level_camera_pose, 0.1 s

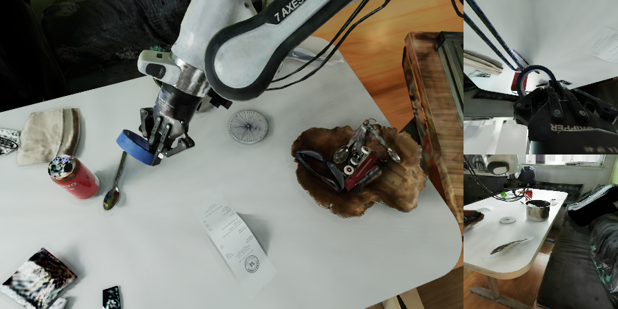R -164 546 274, -45 75 -49, 75 2 -66, 14. Camera 680, -1 89 46, 100 1 0
R459637319455575451575502434014

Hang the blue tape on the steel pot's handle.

R456636317457574448578500437000
